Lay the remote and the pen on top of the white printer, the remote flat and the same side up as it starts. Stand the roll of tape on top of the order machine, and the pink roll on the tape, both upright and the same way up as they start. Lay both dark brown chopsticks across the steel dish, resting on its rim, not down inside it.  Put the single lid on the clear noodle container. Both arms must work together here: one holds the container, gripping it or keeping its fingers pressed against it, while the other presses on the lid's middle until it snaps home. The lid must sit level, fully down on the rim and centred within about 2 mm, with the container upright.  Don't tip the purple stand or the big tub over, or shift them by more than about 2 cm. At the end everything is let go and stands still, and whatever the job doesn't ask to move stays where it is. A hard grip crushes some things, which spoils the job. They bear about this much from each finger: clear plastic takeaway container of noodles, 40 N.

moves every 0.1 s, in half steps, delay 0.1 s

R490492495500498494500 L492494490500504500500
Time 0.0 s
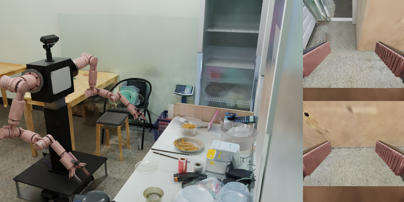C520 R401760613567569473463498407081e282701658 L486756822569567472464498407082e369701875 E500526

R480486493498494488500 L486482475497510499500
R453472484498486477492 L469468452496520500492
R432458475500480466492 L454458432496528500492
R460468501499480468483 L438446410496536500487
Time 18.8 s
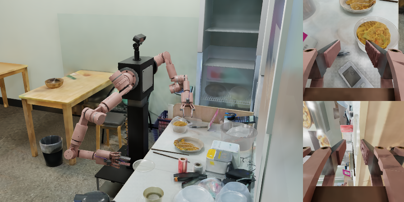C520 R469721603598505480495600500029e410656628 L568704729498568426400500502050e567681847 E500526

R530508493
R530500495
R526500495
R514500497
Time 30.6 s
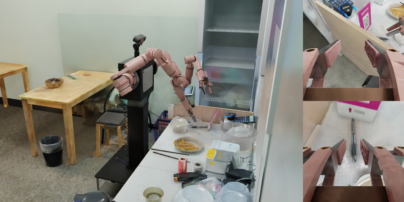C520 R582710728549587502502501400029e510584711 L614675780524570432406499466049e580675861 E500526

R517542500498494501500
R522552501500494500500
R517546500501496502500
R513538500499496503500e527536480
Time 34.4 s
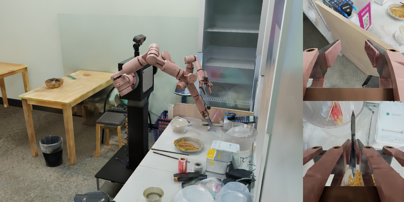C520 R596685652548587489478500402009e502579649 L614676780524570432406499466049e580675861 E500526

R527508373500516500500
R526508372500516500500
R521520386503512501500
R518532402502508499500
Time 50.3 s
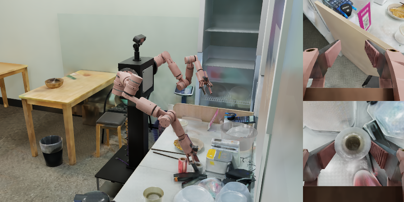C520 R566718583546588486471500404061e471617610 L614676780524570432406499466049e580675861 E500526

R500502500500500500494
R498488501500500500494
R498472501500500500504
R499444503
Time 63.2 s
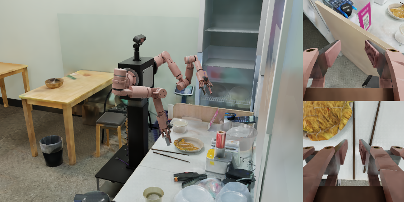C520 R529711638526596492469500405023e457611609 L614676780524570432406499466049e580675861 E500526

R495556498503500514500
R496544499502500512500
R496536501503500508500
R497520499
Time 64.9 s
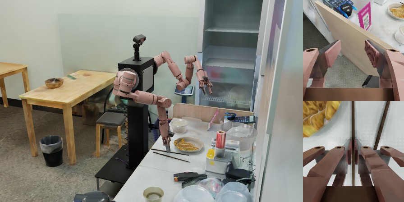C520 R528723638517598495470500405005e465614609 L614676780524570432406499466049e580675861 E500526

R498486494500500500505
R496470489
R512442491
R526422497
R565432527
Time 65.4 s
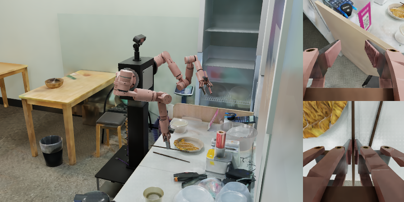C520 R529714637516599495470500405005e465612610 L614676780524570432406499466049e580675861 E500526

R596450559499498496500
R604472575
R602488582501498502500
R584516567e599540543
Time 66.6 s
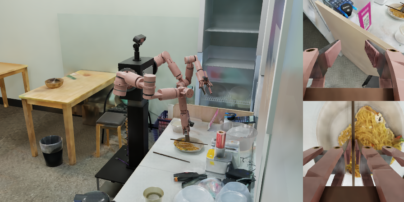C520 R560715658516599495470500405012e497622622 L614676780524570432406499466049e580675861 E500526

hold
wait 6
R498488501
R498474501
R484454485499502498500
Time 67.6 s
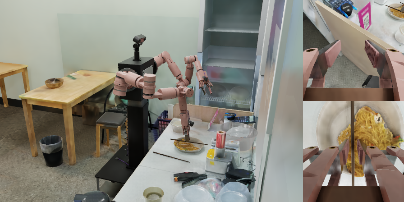C520 R560714658516599494471499404016e496621622 L614676780524570432406499466049e580675861 E500526

R470440468499504496500
R448460438497510491505
R430482412496514489505
R421492403497516491500
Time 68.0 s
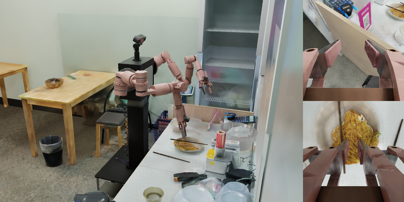C520 R551704649520598492466500406018e484615616 L614676780524570432406499466049e580675861 E500526

R419498404496516489500
R426504412495514491500
R434506422495512493500
R453504447498508494500
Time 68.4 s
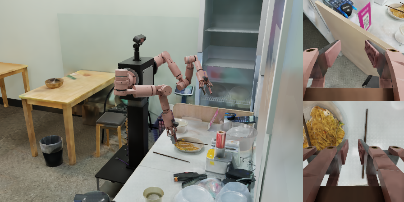C520 R535704629527595487456500410020e459611609 L614676780524570432406499466049e580675861 E500526

R471502468499506496500
R488502485
R497502497
hold
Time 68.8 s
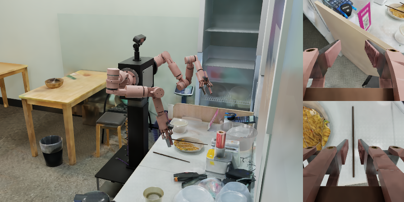C520 R530704623529595485452500412020e449610609 L614676779524570432406499466049e580675861 E500526

hold
R498514501501500504500
R496528501503500508500
R495542504505500509500
R495552504506500511500
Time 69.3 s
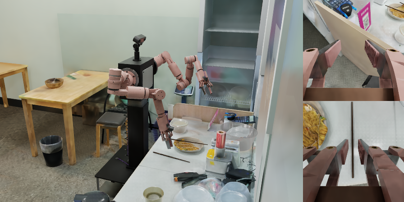C520 R529708623525596486452500412020e451611609 L614676779524570432406499466049e580675861 E500526

R492556503506500511500
R493556505506498511500
R493546505503498509500
R497536503503500508500
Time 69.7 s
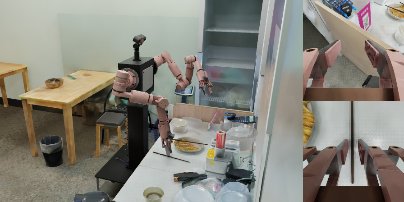C520 R528720624518598490453500412020e457613609 L614676779524570432406499466049e580675861 E500526

R499520503
R499504503
hold
hold
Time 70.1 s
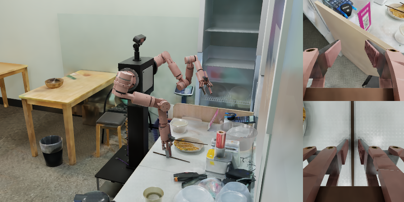C520 R528723624516598491453500412020e460614609 L614676780524570432406499466049e580675861 E500526

R500502500500500500495
R500502500500500500495
R500500500500500500491
R500500500500500500492
R500500500500500500493
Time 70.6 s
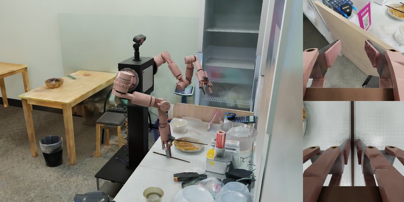C520 R528723624516598491453500412011e460614609 L614676780524570432406499466049e580675861 E500526

R500500500500500500495
R500502500500500500495
hold
hold
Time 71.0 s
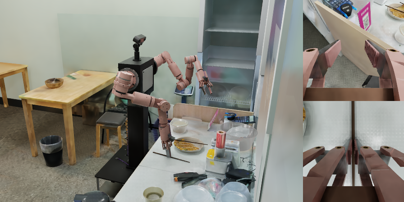C520 R528723624516598491453500412005e460614609 L614676780524570432406499466049e580675861 E500526

R500500500500500500505
R502486499
R503474501
R523452517501496497500
R541434530499492498500
R563436551499488498500
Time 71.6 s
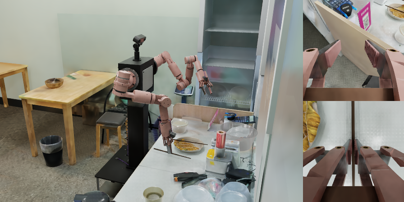C520 R530716626515598492455499411005e462613609 L614676780524570432406499466049e580675861 E500526

R583444570501484496500
R589464580500480500500
R588482583501478504500
R570512568503486501500e583534529
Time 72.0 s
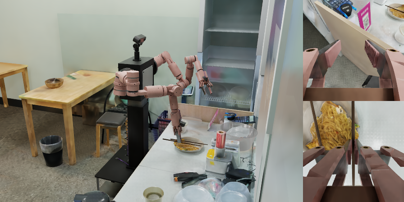C520 R547706641516598493466499406005e478615613 L614676779524570432406499466049e580675861 E500526

R549536548e560542525
R524540525
R509534512
R501528502
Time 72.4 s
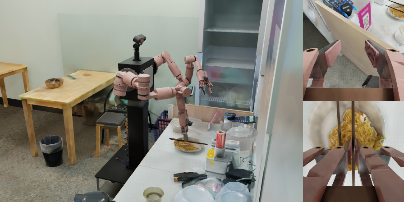C520 R557711650516599496471501404005e490621618 L614676780524570432406499466049e580675861 E500526

R500526500
R500514500500500500514
R498504501500500500513
R500500500500500500509
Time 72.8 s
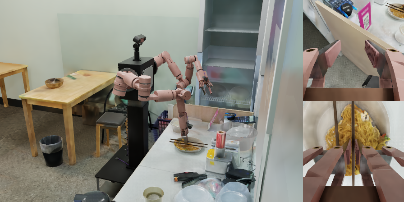C520 R557715650516599496470501405012e491623618 L614676780524570432406499466049e580675861 E500526

hold
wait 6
R500484500
R498468501
R488438491
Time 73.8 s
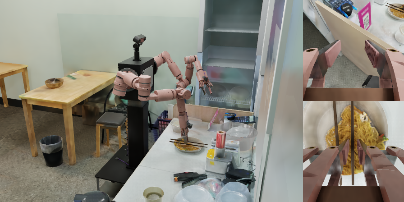C520 R557713650516599495470500405016e490621618 L614676780524570432406499466049e580675861 E500526

R476412481
R463408467
R453410457
R466438465
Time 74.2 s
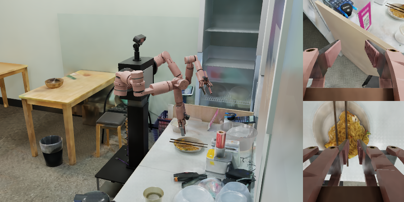C520 R550695645516599495471500404016e483614615 L614676780524570432406499466049e580675861 E500526

R482464479
R490484491
R499496496
hold
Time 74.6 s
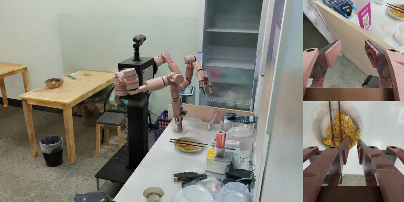C520 R546688641516599495470500405016e477611613 L614676780524570432406499466049e580675861 E500526

hold
hold
hold
hold
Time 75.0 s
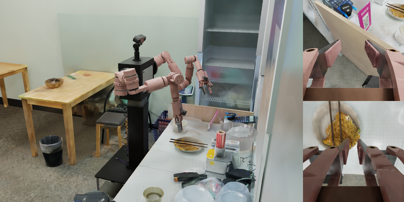C520 R546688641516599495470500405016e477611613 L614676780524570432406499466049e580675861 E500526

hold
hold
hold
hold
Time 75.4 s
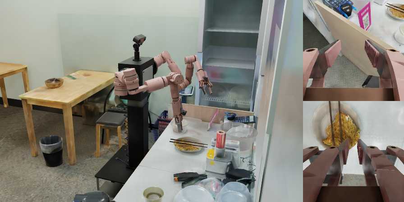C520 R546688641516599495470500404016e477611613 L614676780524570432406499466049e580675861 E500526

hold
hold
hold
hold
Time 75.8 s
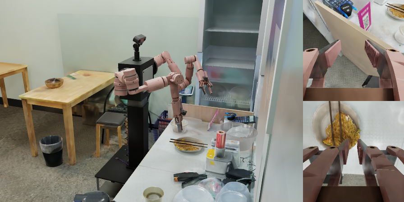C520 R546688641516599495470500404016e477611613 L614676780524570432406499466049e580675861 E500526

done
